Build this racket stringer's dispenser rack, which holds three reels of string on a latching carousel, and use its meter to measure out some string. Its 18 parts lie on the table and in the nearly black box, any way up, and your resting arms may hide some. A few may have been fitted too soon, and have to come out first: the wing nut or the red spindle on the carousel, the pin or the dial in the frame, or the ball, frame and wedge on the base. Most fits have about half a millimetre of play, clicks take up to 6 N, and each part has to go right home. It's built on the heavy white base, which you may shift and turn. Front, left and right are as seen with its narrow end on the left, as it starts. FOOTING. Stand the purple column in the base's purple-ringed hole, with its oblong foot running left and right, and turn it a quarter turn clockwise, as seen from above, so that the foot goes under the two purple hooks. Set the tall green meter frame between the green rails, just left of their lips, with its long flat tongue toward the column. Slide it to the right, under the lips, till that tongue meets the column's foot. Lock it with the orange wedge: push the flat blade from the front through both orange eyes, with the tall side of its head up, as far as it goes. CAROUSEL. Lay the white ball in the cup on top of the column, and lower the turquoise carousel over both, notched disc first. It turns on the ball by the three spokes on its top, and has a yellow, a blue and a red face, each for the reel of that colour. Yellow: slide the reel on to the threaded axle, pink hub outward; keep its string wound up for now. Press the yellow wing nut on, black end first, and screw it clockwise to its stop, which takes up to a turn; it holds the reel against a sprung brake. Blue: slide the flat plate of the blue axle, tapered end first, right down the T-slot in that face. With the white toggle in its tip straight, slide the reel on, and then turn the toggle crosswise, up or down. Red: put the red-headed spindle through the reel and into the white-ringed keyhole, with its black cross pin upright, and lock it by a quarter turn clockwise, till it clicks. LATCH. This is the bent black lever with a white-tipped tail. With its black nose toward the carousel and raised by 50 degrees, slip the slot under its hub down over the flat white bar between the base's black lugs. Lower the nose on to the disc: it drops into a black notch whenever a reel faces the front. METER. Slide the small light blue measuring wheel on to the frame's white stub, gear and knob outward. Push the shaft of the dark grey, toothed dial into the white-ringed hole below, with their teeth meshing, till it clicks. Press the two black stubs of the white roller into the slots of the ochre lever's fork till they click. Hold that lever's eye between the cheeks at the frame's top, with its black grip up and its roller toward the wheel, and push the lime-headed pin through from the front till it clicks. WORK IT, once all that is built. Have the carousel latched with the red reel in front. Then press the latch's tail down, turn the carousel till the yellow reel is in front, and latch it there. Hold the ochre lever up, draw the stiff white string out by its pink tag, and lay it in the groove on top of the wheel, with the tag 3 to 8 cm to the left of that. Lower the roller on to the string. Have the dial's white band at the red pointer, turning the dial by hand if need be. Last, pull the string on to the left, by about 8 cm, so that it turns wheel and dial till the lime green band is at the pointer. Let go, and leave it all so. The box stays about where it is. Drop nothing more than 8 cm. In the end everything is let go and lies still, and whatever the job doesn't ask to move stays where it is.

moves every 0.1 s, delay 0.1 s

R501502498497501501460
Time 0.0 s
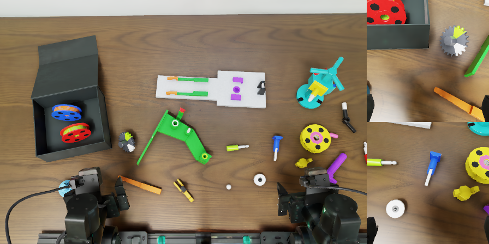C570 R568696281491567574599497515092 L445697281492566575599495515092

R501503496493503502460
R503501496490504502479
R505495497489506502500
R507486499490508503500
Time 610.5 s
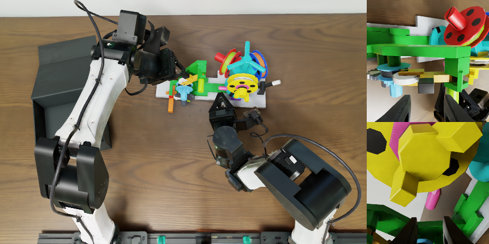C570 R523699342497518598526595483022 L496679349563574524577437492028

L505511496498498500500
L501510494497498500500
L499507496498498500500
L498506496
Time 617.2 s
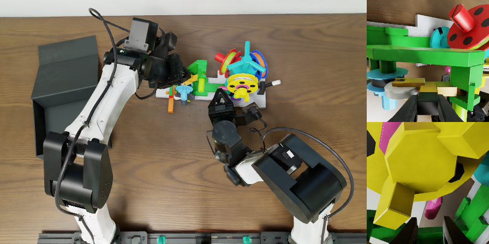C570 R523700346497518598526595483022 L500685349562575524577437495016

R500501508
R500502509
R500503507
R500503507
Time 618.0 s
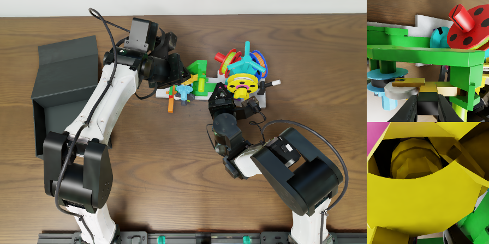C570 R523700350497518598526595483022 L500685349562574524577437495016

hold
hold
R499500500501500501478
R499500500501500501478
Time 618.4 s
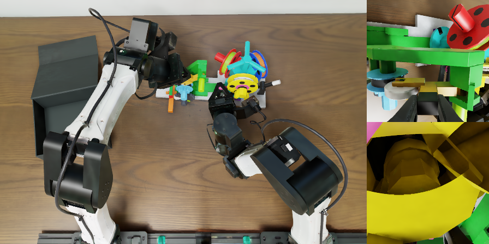C570 R523701351497518598526595483022 L500685349562574524577437495016

R500499500501500501490
R500498500500500501490
R500498500500500500490
hold
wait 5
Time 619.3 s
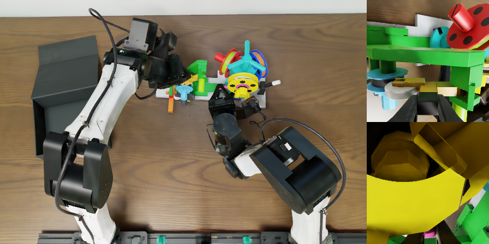C570 R523701351497518598526595483011 L500685349562574524577437495016

R500498500
R500498500
R500497500
R500497500
R500498500
R500498500
R500498500
R500498500
R500498500
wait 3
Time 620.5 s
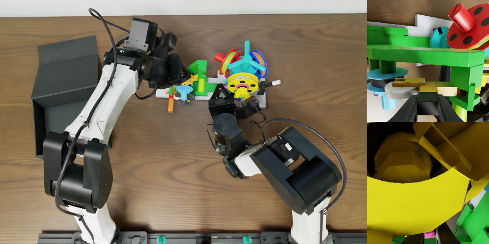C570 R523701351497518598526595483011 L500685349562574524577437495016

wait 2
R491493492502500501490 L501490505503501506490
R482487485503500502490 L501480509505501513490
R474487476503501501490 L501477510507501519490
R470491469 L502478510509501521490
R470496469 L501479509509501515490
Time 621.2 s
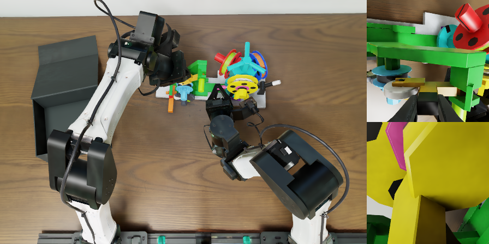C570 R521698349498516599525596485011 L500684349555581522583444497016

R458498466501498501490 L502480509509501513490
R446500462501496501490 L502481507507500513490
R435502457501494501490 L503480507507498514490
R437503462501490501490 L503482508506497510490
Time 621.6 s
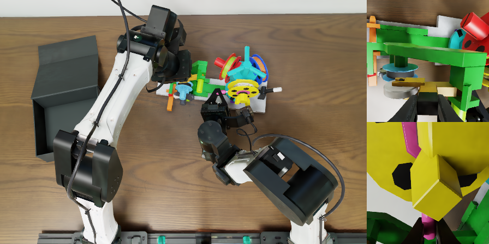C570 R521697345513514598525595483011 L499682349540589523592461490016

R426502469502487501490 L505481511507494509490
R427503473501484501490 L506482513506493505490
R429503473500481501490 L506483513506493502490
R431503472499477502490 L506484513506493499490
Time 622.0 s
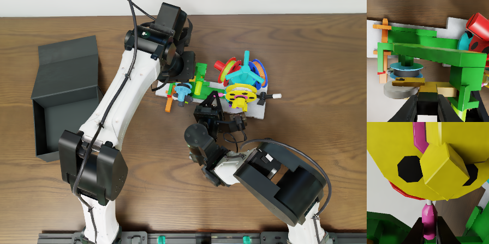C570 R520696343524511596524595483011 L499681348531593523595472488016

R430503472499476502490 L506484513505493499490
R430503472499476502490 L506484513505493499490
R430503473499476502490 L506484513506493499490
R430503473499476502490 L506484513506493498490
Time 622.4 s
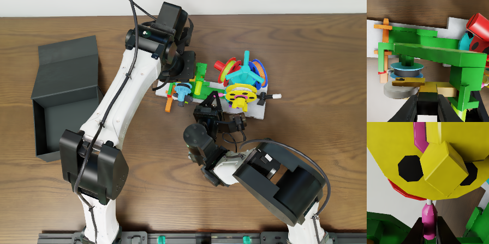C570 R520696343525511596524595483011 L499681348530593522595472488016

R430503473499476502490 L506484512506493498490
R430503473499476502490 L506484512506493498490
R430503473499476502490 L506484512506493498490
R430503473499476502490 L506484512506493498490
R430503473499476502490 L506484512506493498490
R430503473499476502490 L506484512506493498490
R500500500500500500490 L500500500500500500490
hold
R496500499
R493501498
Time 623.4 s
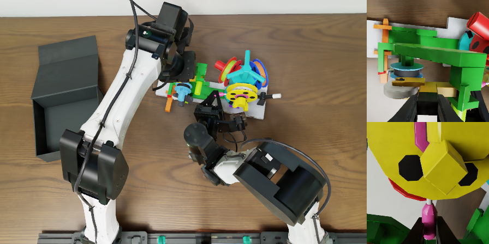C570 R520696343525511596524596483011 L499681348530593522595472487016

R493501498
R493501499
R494501501
R493501502
R493502503
R490502503
R488503503
R486504502
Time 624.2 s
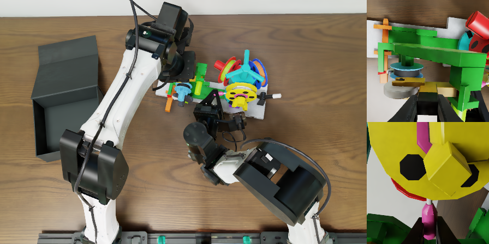C570 R520695344525511596523596483011 L499681348530593522595472487016

R487506501
R485508500499497499490
R482510500499496499490
R480511500498496499490
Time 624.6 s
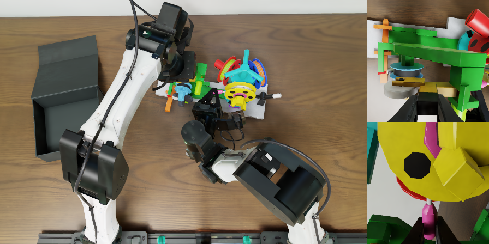C570 R519694344527510596523596484011 L499681348530593522595472487016

R478510500498495499490
R476510500498495500490
R475509500499494500490
R472509499499493501490
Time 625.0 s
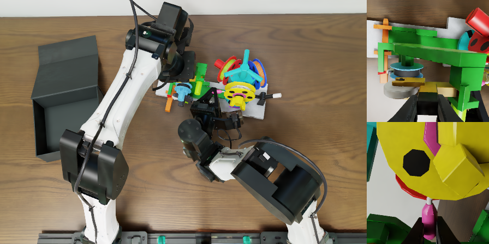C570 R519695345530510595524596483011 L499681348530593522595472487016

R470509499499492501490
R469508499499492501490
R470508498499491501490
R470508498499490501490
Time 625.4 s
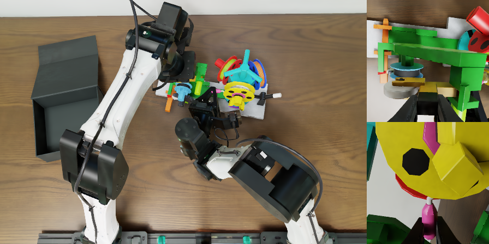C570 R518695345532509594524596482011 L499681348530593522595472487016

R470508497498490501490
R470508497498490501490
R471508497499490501490
R471507497499490502490
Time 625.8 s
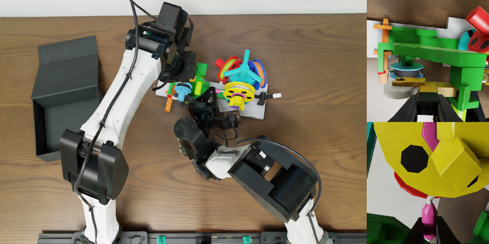C570 R518695345532510594524595482011 L499681348530593522595472487016

R471507497499490501490
R471507497499490501490
R472507500499490501490
R473507502499490501490
R473507504499490501490
R474508506499489501490
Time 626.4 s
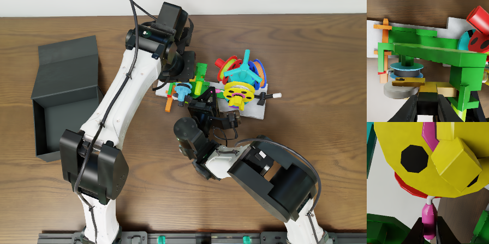C570 R518695346533510594524595482011 L499681348530593522595472487016

R474507506499489501490
R474508506498489501490
R474508505498489500490
R483510503498492499490
